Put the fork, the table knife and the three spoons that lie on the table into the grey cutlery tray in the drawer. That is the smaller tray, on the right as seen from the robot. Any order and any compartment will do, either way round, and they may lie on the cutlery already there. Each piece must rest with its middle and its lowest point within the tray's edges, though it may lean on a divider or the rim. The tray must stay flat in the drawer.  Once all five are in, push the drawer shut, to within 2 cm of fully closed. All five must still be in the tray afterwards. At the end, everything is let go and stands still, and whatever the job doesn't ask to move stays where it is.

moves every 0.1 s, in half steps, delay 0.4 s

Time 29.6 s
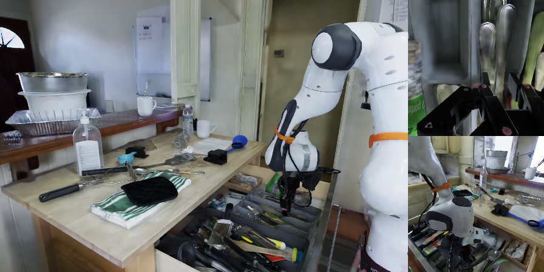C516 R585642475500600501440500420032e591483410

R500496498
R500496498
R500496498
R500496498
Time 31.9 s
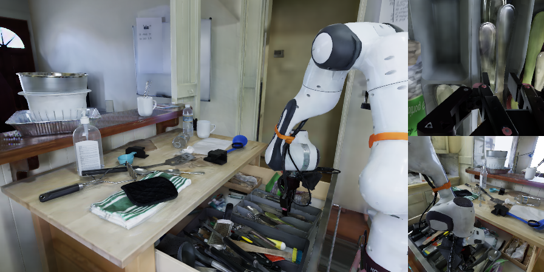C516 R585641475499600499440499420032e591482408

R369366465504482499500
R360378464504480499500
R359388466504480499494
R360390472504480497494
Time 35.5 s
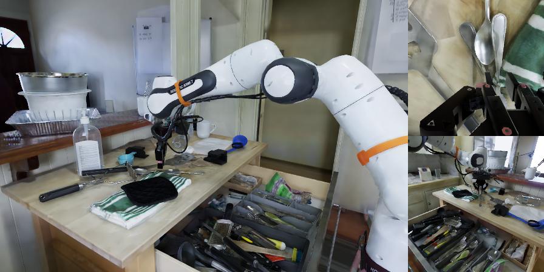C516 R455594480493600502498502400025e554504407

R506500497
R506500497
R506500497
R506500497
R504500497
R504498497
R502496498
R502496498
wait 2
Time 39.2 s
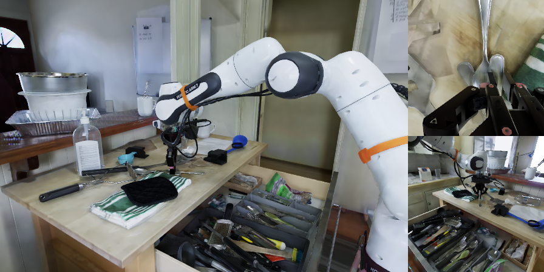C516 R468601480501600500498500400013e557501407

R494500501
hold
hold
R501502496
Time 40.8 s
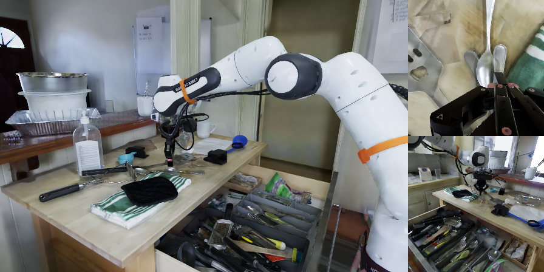C516 R465590482499600500499500400000e557501407

R511490492
R509490492
R507490495
R507494495
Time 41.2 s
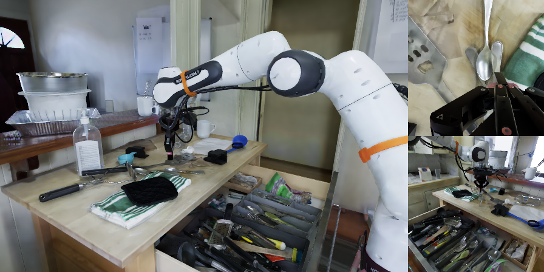C516 R465587481500600500499500400000e558499407

R505498495
R504502497
hold
hold
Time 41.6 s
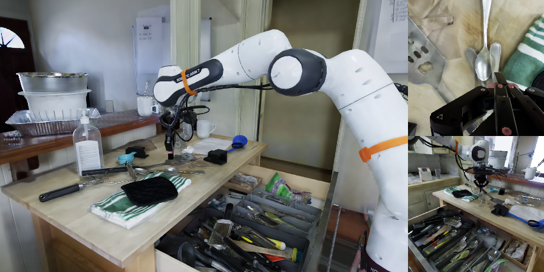C516 R466586481500600500499500400000e558499406

R496502503
R494500503
R494500503
R494500503
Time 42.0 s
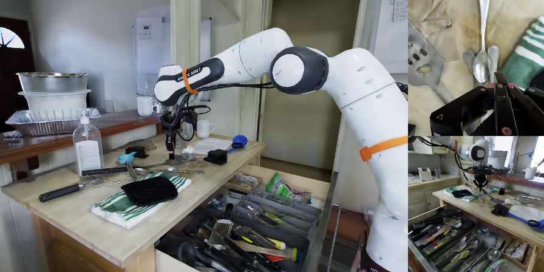C516 R467586480500600499499499400000e559498406

R494500503
R494500503
R515512516505502503518
R537524526507502505518
R558542535507500507535
R577552536507500505525
R567542524505498503517
R552542506502498500509
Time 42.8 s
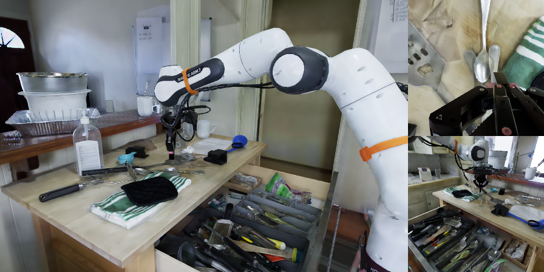C516 R467586481499600500499500400007e559498406

R533544491497496496500
R520544485497496496500
R514544488497496494500
R509538492
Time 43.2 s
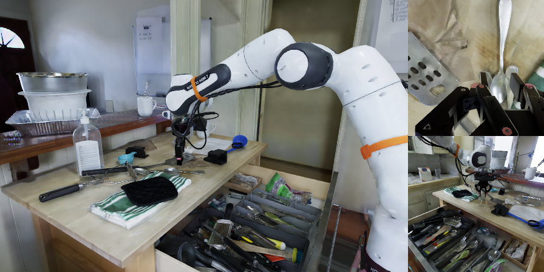C516 R475594487497600503497503400037e563495407

R506532497
R500526500500498498500
R498522502
R497518505
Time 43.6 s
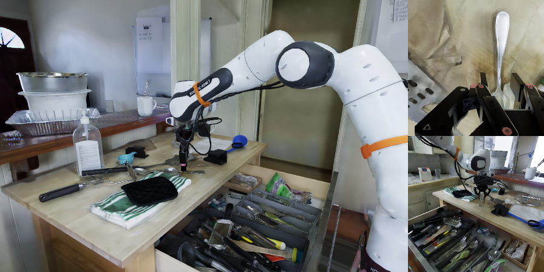C516 R479599485499600501497501400038e563495407

R497516505
R497514505
R497514505
R495514507
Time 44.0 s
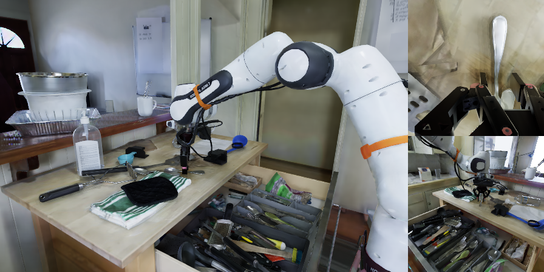C516 R480602484500600500497500400038e563495407

R495512507
R495512507500498500462
R495512507500498500462
R495510507500498500465
R495508505500498500474
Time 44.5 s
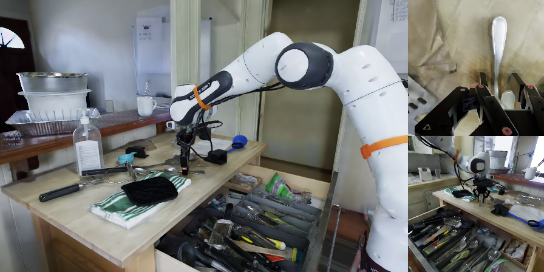C516 R480602484500600500497500400038e563495407

R494510503500498498483
R496508503500498498493
R496508503500498498493
R496508503500500498493
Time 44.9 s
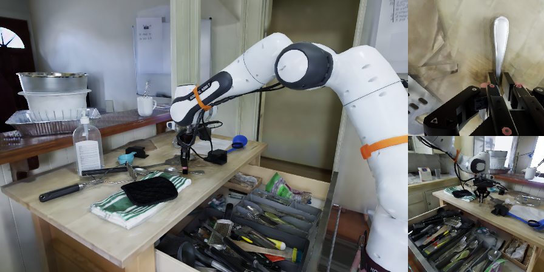C516 R480603484500600500498500400011e563496408

R498508500
R498508500
R500508500
R500508500
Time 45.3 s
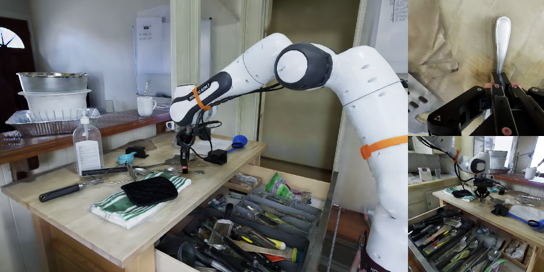C516 R480603485500600500499500400007e563496408

R500506500
R502502498
R503494506
R502486514
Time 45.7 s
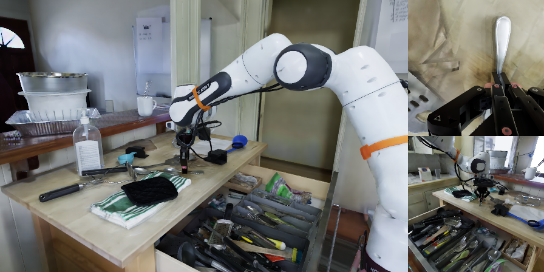C516 R479603485500600501499501400007e562496408

R503464516
R505440515
R504414512
R503394506
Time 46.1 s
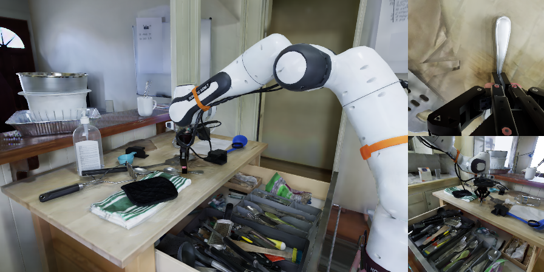C516 R479603485500600501499501400007e562496408

R504410501
R510432496
R513454492
R513468492
